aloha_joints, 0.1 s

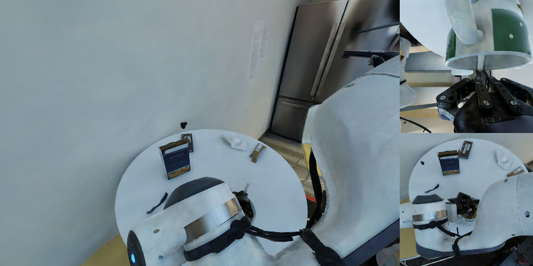R joints 26 32 12 -92 -41 70 147, 488 143 104, -22 -84 -49, 97 -25 0, 10. Camera 427 467 532, 45 -71 -53, -86 -51 -3
[0.460, 0.554, 0.201, -1.600, -0.708, 1.227, 2.571, 0.11]

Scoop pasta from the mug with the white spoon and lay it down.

[0.405, 0.462, 0.221, -1.690, -0.630, 1.388, 2.569, 0.00]
